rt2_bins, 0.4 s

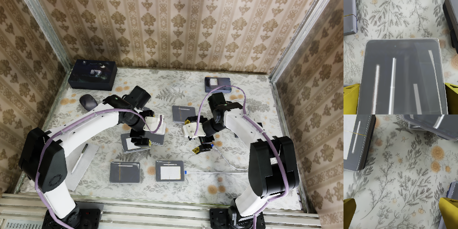R 289 -141 109, -3 61 -80, 94 29 19, 92. L 305 27 127, 7 -39 -92, -98 12 -13, 83. Camera -83 -50 884, 53 -1 -85, 0 -100 1

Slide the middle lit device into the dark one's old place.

0 131 174 131 132 124 128 1 128 174 126 127 128 154 138
